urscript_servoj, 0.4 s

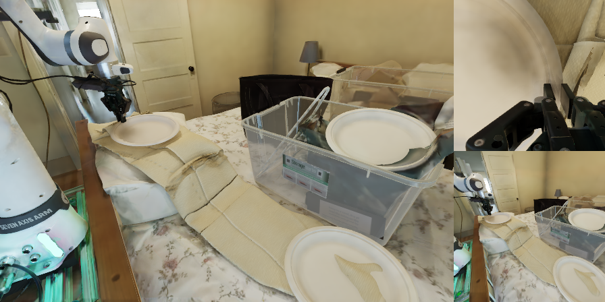R joints 13 -2 42 -144 6 143 16, 266 379 229, 0 2 -100, -58 81 1, 14. Camera 187 -546 560, 45 73 -52, 84 -54 -4
servoj([0.2317, -0.0347, 0.7293, -2.5182, 0.0973, 2.4986, 0.2747])
rq_move(214)

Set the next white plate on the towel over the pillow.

servoj([0.2216, -0.0366, 0.7394, -2.5100, 0.0974, 2.4929, 0.2821])
rq_move(148)
